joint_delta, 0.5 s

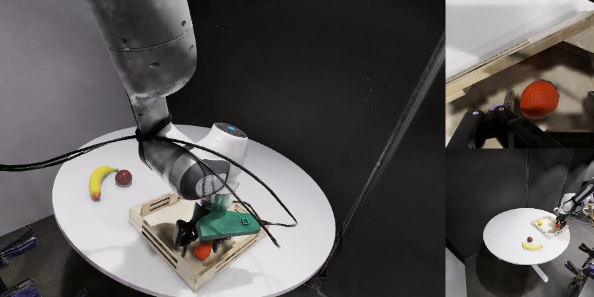R joints -34 43 11 -113 -17 154 -67, 541 -219 31, -2 2 -100, -84 54 3, 77. Camera 106 -480 578, 77 46 -44, 58 -79 20

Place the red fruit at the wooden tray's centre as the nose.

R508518494516489517502501
